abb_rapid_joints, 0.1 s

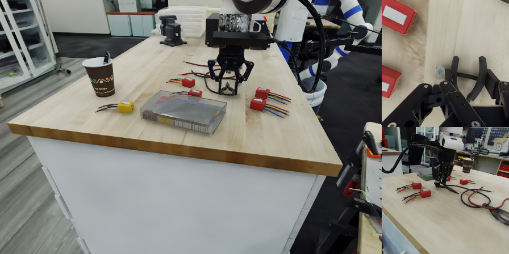R joints -6 16 7 -123 6 137 57, 556 28 22, -5 11 -99, 87 48 1, 46. Camera 279 625 312, 48 -68 -56, -82 -58 0
MoveAbsJ [-6.3,16.5,7.3,-122.9,6.2,136.9,56.7], vmax, fine, tool0;
g_MoveTo 46.2;

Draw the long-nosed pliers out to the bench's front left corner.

MoveAbsJ [-0.2,4.6,7.7,-134.3,0.9,139.0,74.0], vmax, fine, tool0;
g_MoveTo 5.7;
